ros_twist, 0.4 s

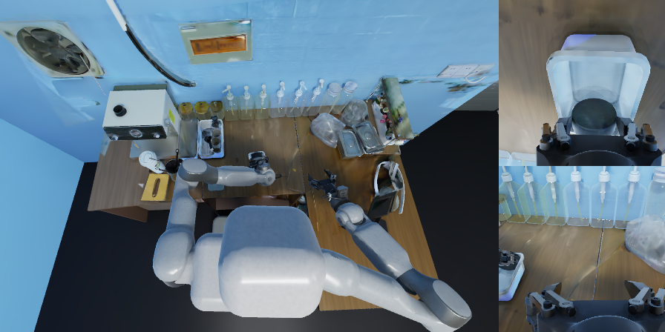R 416 -340 213, 79 21 -58, 25 -97 0, 89. L 561 -45 55, 63 8 -77, -19 98 -5, 64. Camera 44 -6 1276, 35 1 -94, 1 -100 0

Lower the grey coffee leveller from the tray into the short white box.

right_twist: {linear: {x: 0.000, y: 0.000, z: 0.000}, angular: {x: 0.00, y: 0.00, z: 0.00}}
right_gripper: {position: 0.089}
left_twist: {linear: {x: 0.001, y: 0.000, z: -0.001}, angular: {x: 0.00, y: -0.01, z: 0.01}}
left_gripper: {position: 0.079}
